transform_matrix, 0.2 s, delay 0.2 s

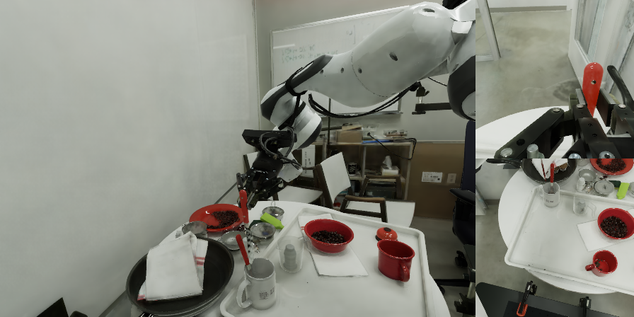R 664 154 300, -6 92 -38, 100 8 2, 15. Camera 392 564 534, 56 -79 -25, -83 -56 -7
matrix: -0.051 0.997 -0.062 0.664 0.380 0.076 0.922 0.154 0.924 0.023 -0.383 0.300; gripper: 0.015

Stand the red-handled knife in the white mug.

matrix: -0.036 0.996 -0.078 0.663 0.387 0.086 0.918 0.154 0.921 0.003 -0.389 0.294; gripper: 0.000
